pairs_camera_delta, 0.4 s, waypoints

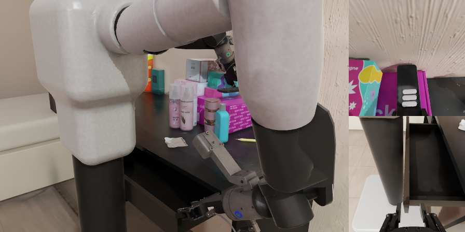R 34 205 670, -53 33 78, 78 -18 60, 33. L 257 -117 1201, 44 68 58, 63 23 -74, 46. Camera 411, 0 -95 -30

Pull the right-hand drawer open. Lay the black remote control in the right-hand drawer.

R: position x=+1 y=-1 z=+0 rotation rx=+0.2 ry=+0.3 rz=+0.0 grip=+1 | L: position x=-39 y=-10 z=-64 rotation rx=-0.3 ry=+11.3 rz=+2.6 grip=-44
